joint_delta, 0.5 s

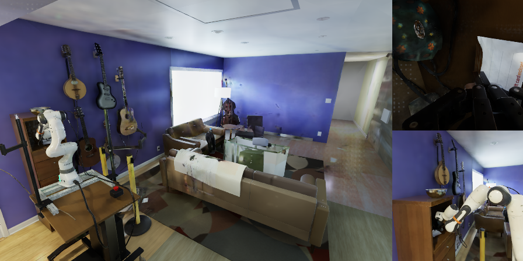R joints -2 10 -6 -127 -8 182 -74, 702 -79 285, 69 -10 -72, -70 19 -69, 2. Camera -2014 610 1016, 56 -78 -28, -81 -58 0

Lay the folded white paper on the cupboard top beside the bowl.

R530217513305346386561498
